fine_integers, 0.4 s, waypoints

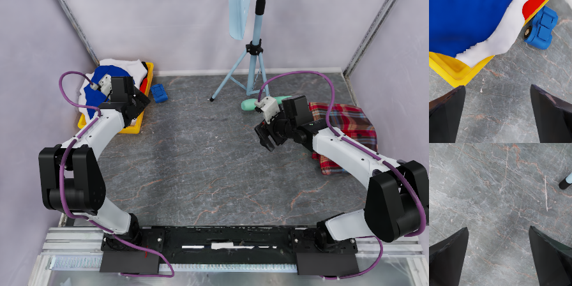R 338 -149 118, 52 44 -73, 72 -69 9, 70. L 438 334 150, 68 33 -65, 65 -69 33, 75. Camera -111 14 854, 49 3 -87, 1 -100 -3
33814,-14894,11819,-25098,-11175,-10391,7009,43829,33361,14950,25679,12429,13122,7470

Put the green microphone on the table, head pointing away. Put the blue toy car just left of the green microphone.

40523,-13136,13201,-24763,-18933,-7999,7034,46705,28578,14453,28597,8564,13834,7522
